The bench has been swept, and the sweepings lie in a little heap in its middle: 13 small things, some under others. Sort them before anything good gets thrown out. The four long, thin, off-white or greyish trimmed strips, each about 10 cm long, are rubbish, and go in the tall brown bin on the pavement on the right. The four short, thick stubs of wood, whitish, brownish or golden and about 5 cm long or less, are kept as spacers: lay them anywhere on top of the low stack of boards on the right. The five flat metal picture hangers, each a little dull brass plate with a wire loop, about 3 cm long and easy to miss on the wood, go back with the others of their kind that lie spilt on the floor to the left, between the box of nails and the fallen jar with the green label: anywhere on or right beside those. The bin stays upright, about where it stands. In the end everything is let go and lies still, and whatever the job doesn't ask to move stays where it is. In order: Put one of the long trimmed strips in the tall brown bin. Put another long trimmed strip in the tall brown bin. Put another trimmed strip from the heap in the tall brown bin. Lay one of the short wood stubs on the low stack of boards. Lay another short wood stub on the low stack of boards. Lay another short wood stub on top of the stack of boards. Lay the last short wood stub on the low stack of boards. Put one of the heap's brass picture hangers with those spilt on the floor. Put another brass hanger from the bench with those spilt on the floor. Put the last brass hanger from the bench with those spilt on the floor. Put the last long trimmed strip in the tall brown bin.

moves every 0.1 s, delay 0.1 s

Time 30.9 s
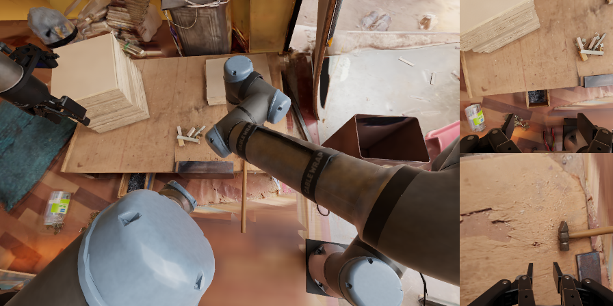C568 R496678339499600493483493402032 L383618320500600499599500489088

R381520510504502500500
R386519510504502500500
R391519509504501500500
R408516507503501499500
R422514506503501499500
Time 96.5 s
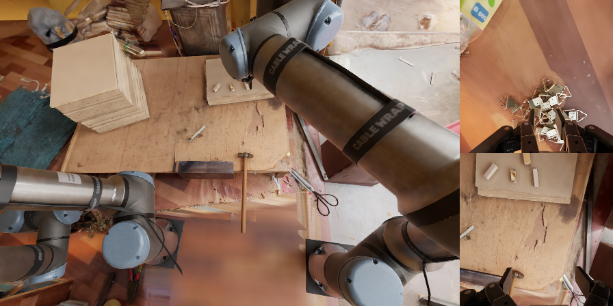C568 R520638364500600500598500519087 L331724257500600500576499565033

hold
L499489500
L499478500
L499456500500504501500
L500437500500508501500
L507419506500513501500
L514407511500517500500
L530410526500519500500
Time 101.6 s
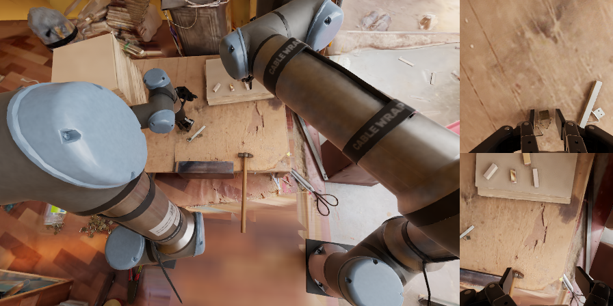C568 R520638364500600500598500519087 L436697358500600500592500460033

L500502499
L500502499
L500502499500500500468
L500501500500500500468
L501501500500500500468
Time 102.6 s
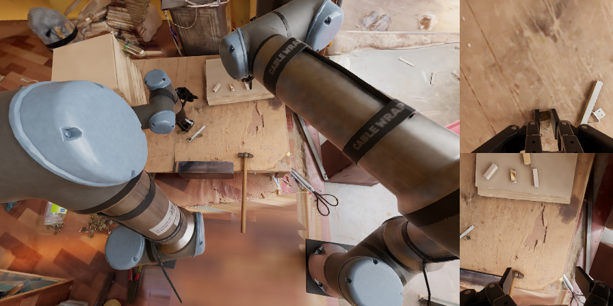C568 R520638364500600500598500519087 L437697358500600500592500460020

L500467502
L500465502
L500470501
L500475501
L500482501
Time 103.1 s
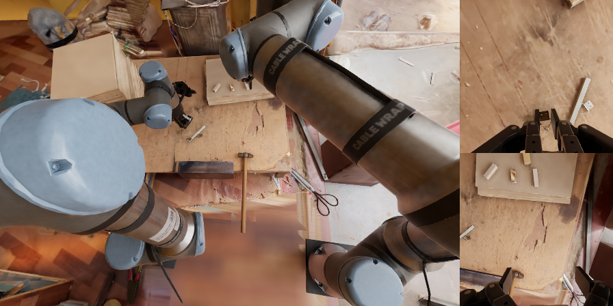C568 R520638364500600500598500519087 L437689358500600500592500460020

L500488501
L500493501
L499495502
L499497502
L499497502
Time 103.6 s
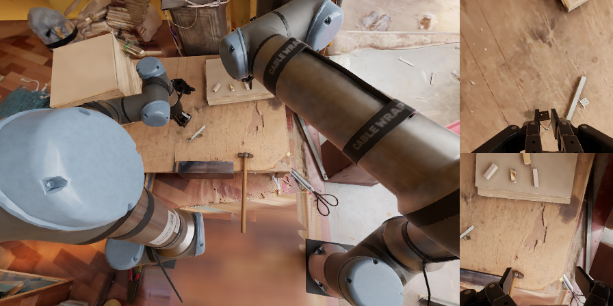C568 R520638364500600500598500519087 L437686358500600500592500460020

L500498501
hold
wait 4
L492501492
L484501484
L468501467
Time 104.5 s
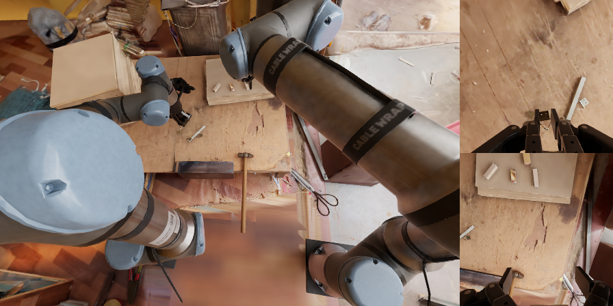C568 R520638364500600500598500519087 L436685358500600500592500460020

L455501453
L441501439
L432500429
L426501422
L422501418
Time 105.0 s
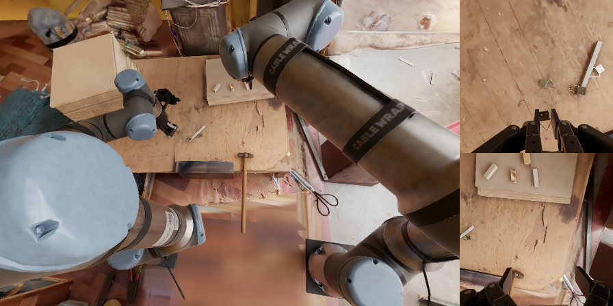C568 R520638364500600500598500519087 L420685341500600500592501460020

L421501416
L421501415
L421501415
L421501414
L421502414
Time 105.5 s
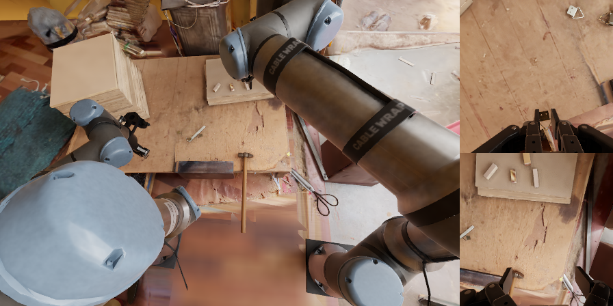C568 R520638364500600500598500519087 L397685319499600500592501460020

L421502414
L422502414
L422501414
L422501414
L421501414
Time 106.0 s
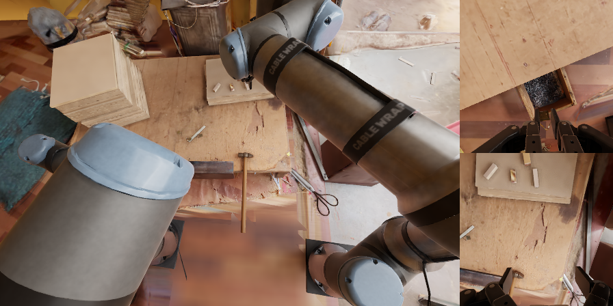C568 R520638364500600500598500519087 L371685291499600500592501460020

L421506415
L420511415
L425529420
L429545425
L443566438
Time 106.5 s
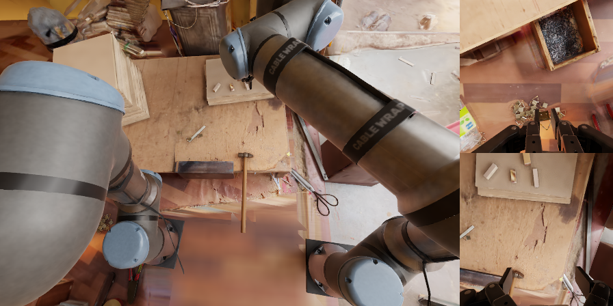C568 R520638364500600500598500519087 L349688269500600500592500460020

L455582451
L470584467
L483582479
L492569489
L498556495
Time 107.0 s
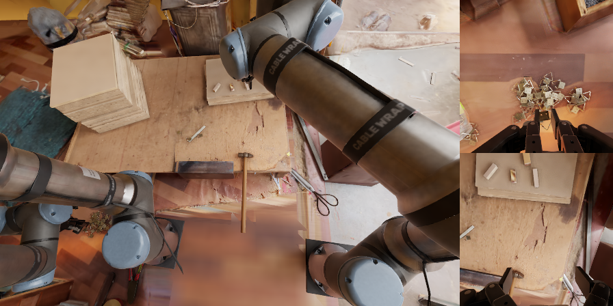C568 R520638364500600500598500519087 L336710255499600500592501460020

L500542498
L501532499
L502521500500499500514
L502513500500499500513
L502507501500500499513
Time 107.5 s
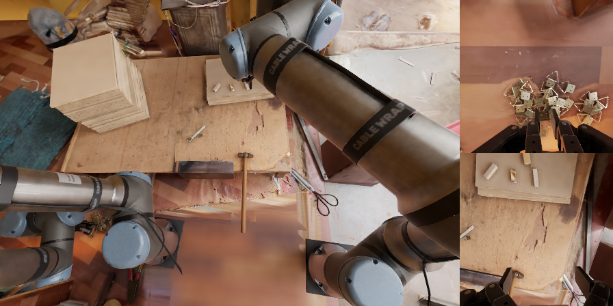C568 R520638364500600500598500519087 L335722254499600500592501460020

L502504501500500499513
L502502500500500499507
L501501500
hold
hold
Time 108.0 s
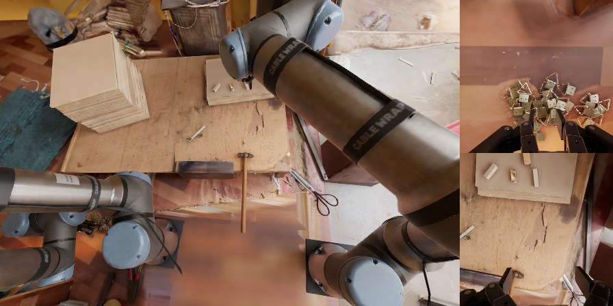C568 R520638364500600500598500519087 L336724254500600500592500460033

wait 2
L499489500
L499477500
L500454500500495501500
L501435501500491501500
L508417508500485501500
L515405515500481500500
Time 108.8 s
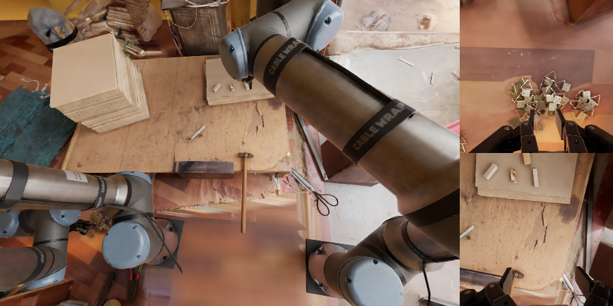C568 R520638364500600500598500519087 L336714254500600500593500463033

L532409531500479500500
L547418545500478500500
L562440560500477500500
L572460570500476500500
L579479576500476500500
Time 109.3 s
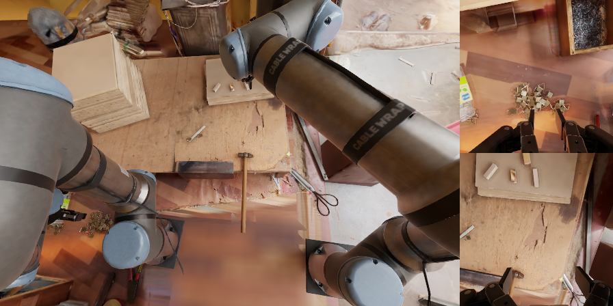C568 R520638364500600500598500519087 L347688267500600500599500486033

L583492580500476500500
L585499581500476500500
L586503581500476500500
L586504581500476500500
L586505581500476500500
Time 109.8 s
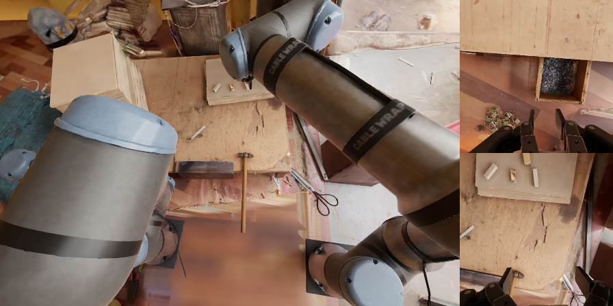C568 R520638364500600500598500519087 L371686291500600500599500511033

L586505582500476500500
L585505582500476500500
L585505583501476500500
L585505583501476500500
L586505583501476500500
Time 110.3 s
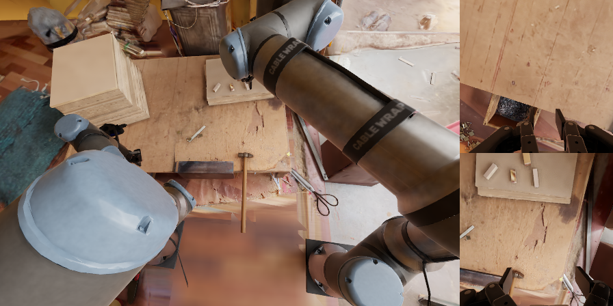C568 R520638364500600500598500519087 L396687316500600500593500536033

L586505583500476500500
L583505580500477500500
L580505576500478500500
L568504565500482500500
L557504554500484500500
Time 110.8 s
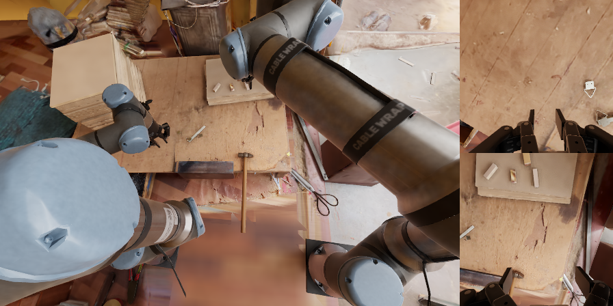C568 R520638364500600500598500519087 L420689340500600500582500557033

L542503540500489500500
L531502529500492500500
L519502518500495500500
L511501511500497500500
L506501506
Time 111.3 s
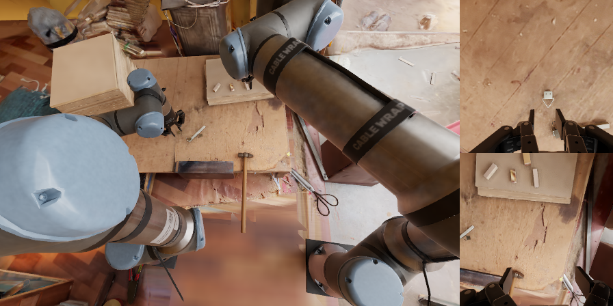C568 R520638364500600500598500519087 L431689350500600500576500565033

L503501503
hold
hold
hold
hold
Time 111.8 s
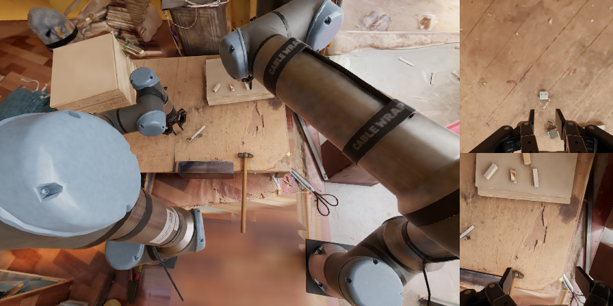C568 R520638364500600500598500519087 L431689351500600500576500565033

hold
L496506504
L493512508
L494518507
L494522506
L496521503
L498519501
L499515499
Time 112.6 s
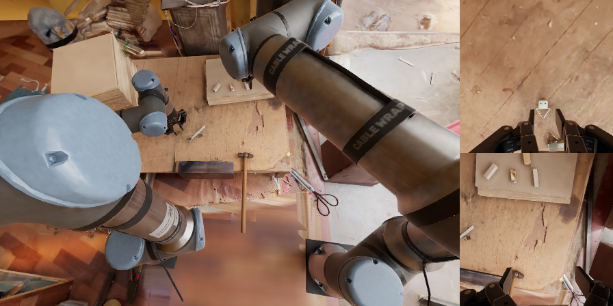C568 R520638364500600500598500519087 L430694353500600500576500565033

L499510499
L499507499
L499504499
L499503499
L499503498
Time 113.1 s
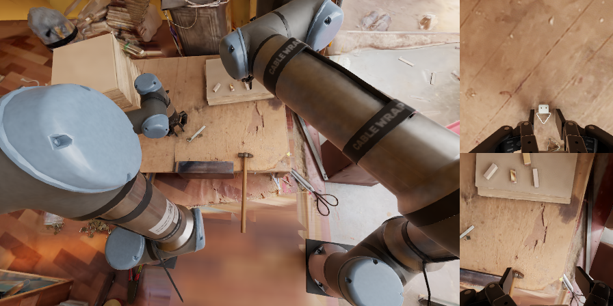C568 R520638364500600500598500519087 L430697354500600500576500565033

L500502498
L500502498
L500502499500501500467
L499501500500501500467
L499500501500501500467
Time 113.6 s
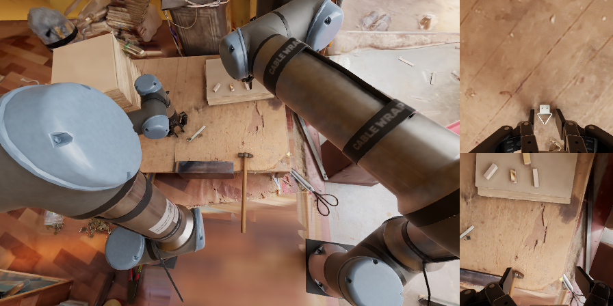C568 R520638364500600500598500519087 L430698353500600500576500565033

hold
L499495501500500500480
L500490501500500500480
L500481501500500500480
L500471502
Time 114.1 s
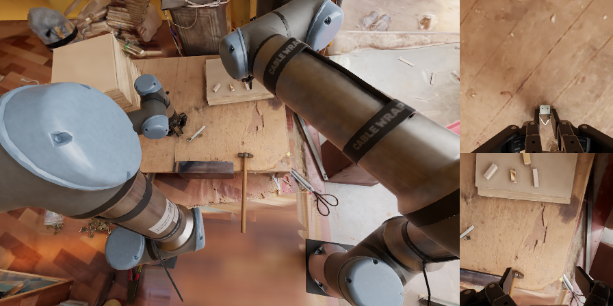C568 R520638364500600500598500519087 L430697353500600499576500565020

L500467502
L500465502
L500470502
L500475501
L500482501
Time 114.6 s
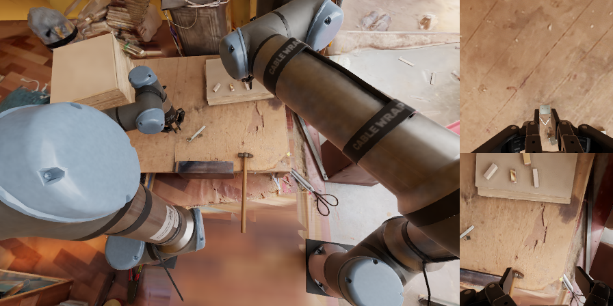C568 R520638364500600500598500519087 L430689353500600499576500565020

L500488501
L500493502
L500495502
L500497502
L500497502
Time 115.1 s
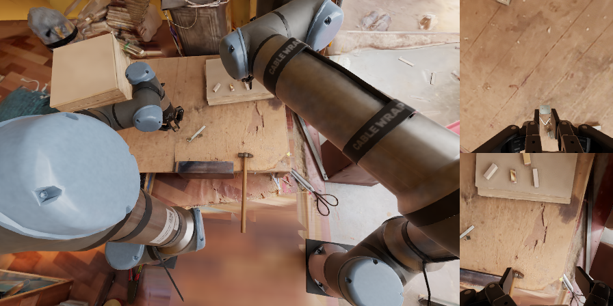C568 R520638364500600500598500519087 L430686353500600500576500565020

L500498501
hold
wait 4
L493501491
L485501483
L469501465
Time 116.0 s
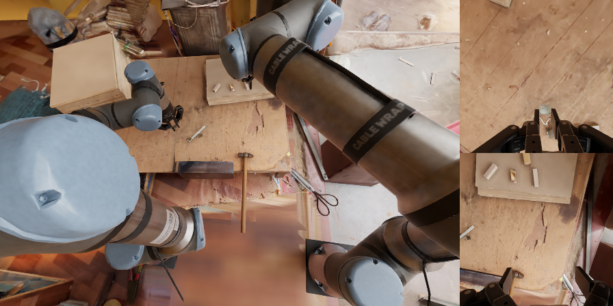C568 R520638364500600500598500519087 L429685353500600500576500565020

L455501451
L442500436
L433500425
L427501418
L424501414
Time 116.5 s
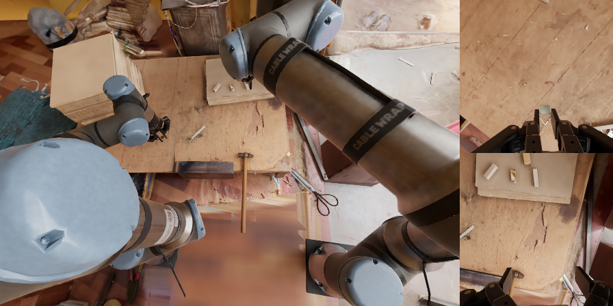C568 R520638364500600500598500519087 L415685338500600500576500565020

L423502412
L423502411
L423502410
L423501410
L423501410
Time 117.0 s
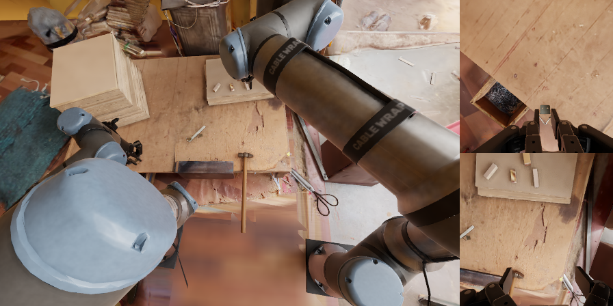C568 R520638364500600500598500519087 L389685310500600500576500565020

L423501410
L423501410
L423501410
L424506410
L424510411
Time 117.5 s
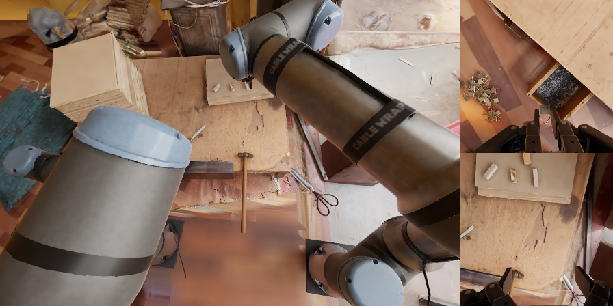C568 R520638364500600500598500519087 L367685286500600500576500565020

L427527415
L430542420
L442564434
L454581446
L469585463
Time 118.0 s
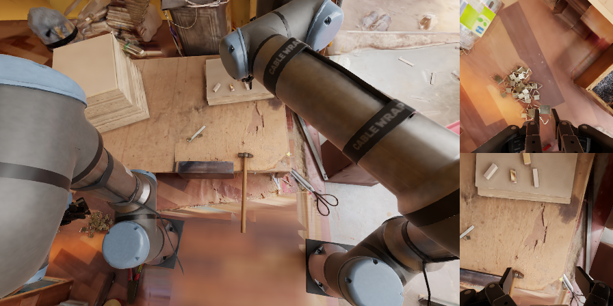C568 R520638364500600500598500519087 L346694262500600500576500565020

L483584477
L492570488
L497558494
L500543497
L501533499
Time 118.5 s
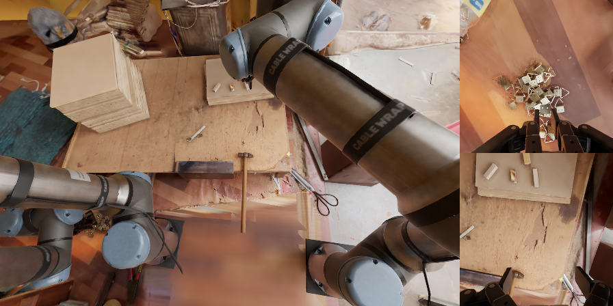C568 R520638364500600500598500519087 L339718254500600500576500565020

L501521500500500500514
L501513501500500500513
L501507501500500500513
L501504501501500500513
L502502501501500500507
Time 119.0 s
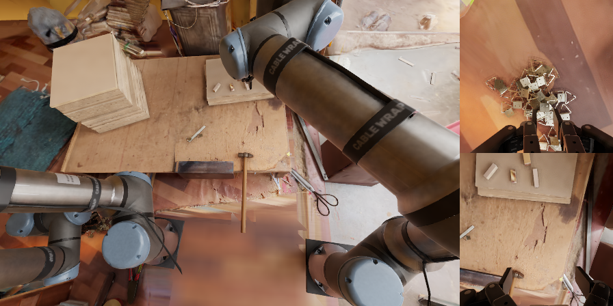C568 R520638364500600500598500519087 L339723254499600500576501565034

L502502501
hold
hold
hold
hold
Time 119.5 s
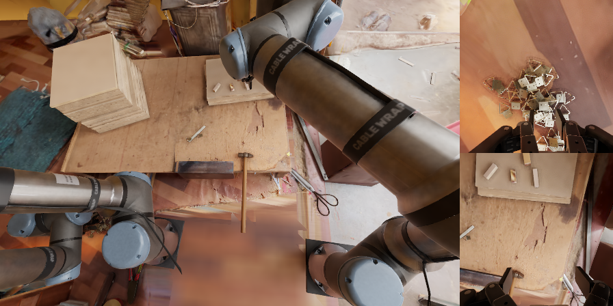C568 R520638364500600500598500519087 L340724254499600501576500565034

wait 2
L499488499
L499477499
L500453500499499500500
L500434500499498500500
L508416507499497500500
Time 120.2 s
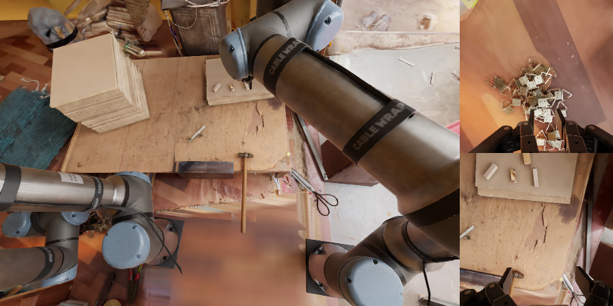C568 R520638364500600500598500519087 L340719254500600501576500565034

L516404514500496500500
L535408529500496500500
L551417542500496500500
L568440555500496500500
L579460564500496500500
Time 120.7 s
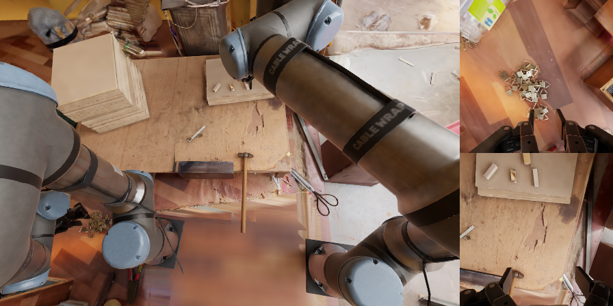C568 R520638364500600500598500519087 L348691262500600500573500568034

L587479569500496500500
L591492572500495500500
L592499573500495500500
L593502573500495500500
L593504573500495500500
